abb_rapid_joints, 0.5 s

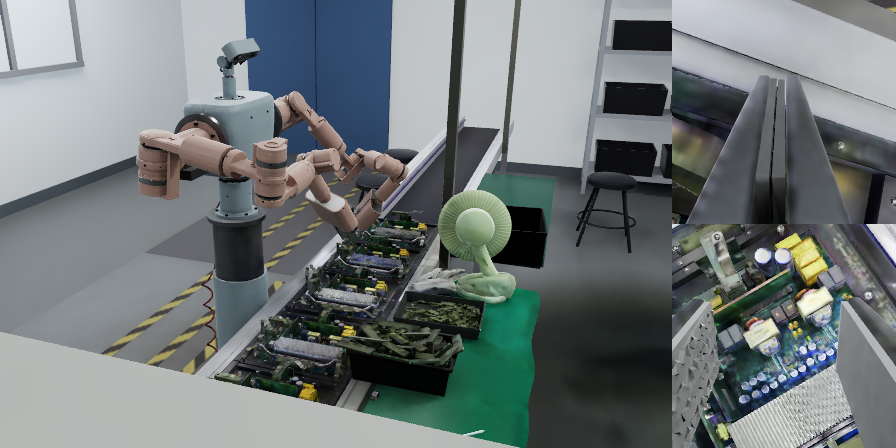R joints -8 79 4 -101 70 60 34, 374 6 203, 21 54 -81, 87 -49 -10, 39. L joints -120 -59 143 -99 -73 117 101, 231 398 51, -62 0 -79, -27 94 21, 0. Camera 946 -1677 893, -32 88 -34, 94 34 0
T_ROB_R: MoveAbsJ [-7.8,79.0,3.9,-100.6,69.5,60.3,33.7], vmax, fine, tool0;
T_ROB_R: g_MoveTo 39.0;
T_ROB_L: MoveAbsJ [-119.6,-59.4,143.0,-99.2,-73.4,116.7,101.4], vmax, fine, tool0;
T_ROB_L: g_MoveTo 0.0;

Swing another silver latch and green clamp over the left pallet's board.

T_ROB_R: g_MoveTo 40.1;
T_ROB_L: MoveAbsJ [-122.8,-62.4,142.9,-92.5,-72.5,117.1,104.8], vmax, fine, tool0;
